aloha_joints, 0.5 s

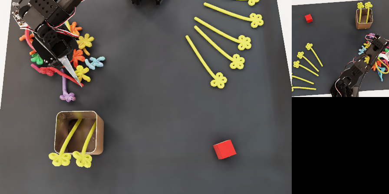R joints 43 30 -18 77 -6, 184 -172 31, 1 -1 -100, -62 78 -1, 16. Camera 385 14 561, -24 -1 -97, -4 100 0
[0.755, 0.531, -0.309, 1.341, -0.107, 0.14]

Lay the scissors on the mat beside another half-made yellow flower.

[0.744, 0.486, -0.357, 1.430, -0.107, 0.00]
